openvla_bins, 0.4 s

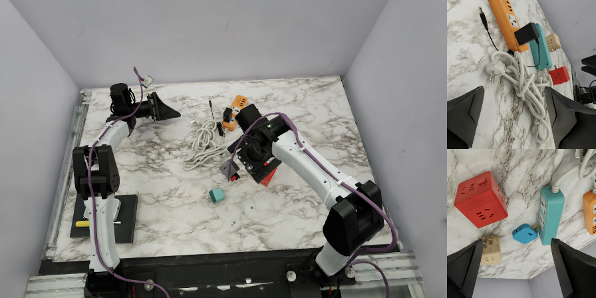R 110 19 835, -13 32 94, -65 -74 17, 86. L -179 -135 970, 95 -22 23, 26 11 -96, 75. Camera 889, -1 -45 -89

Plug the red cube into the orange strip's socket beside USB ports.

134 155 128 139 148 86 244 128 128 128 128 128 128 213
